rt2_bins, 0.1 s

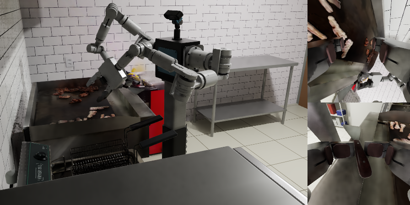R 275 -238 431, -1 85 -53, 100 1 0, 0. L 597 -76 508, 24 -70 -67, 22 -63 74, 102. Base. Camera 1291 1549 1069, -54 -77 -34, -82 58 0

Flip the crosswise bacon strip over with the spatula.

0 128 128 128 128 128 128 255 128 128 128 128 128 128 0 128 128 128
